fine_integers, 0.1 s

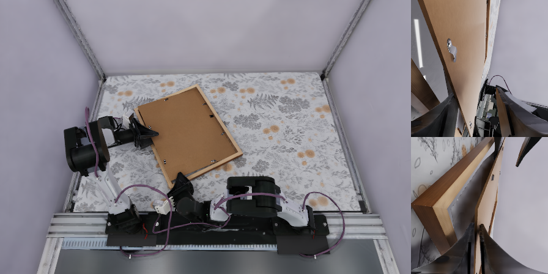R 176 145 44, 77 59 -23, 25 5 97, 7. L 347 255 62, 44 -85 -27, 13 -24 96, 46. Camera -158 19 959, 49 2 -87, 1 -100 -2
17564,14467,4366,10580,18692,15613,679,34746,25471,6196,18074,4413,3324,4600

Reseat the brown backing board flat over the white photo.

17550,14457,4320,10562,18719,15598,294,35356,25266,5799,18232,4400,3208,4648
